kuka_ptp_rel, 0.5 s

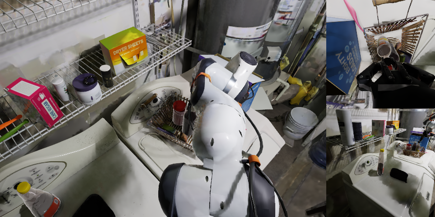R joints -37 35 -25 -78 36 116 -76, 476 -589 185, 31 3 -95, -8 100 1, 31. Camera 138 -9 908, 48 -45 -75, -68 -73 0

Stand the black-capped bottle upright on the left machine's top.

PTP_REL {A1 0.46, A2 -4.33, A3 -2.18, A4 5.80, A5 -2.79, A6 -7.99, A7 8.49}
GRIP(0.4)
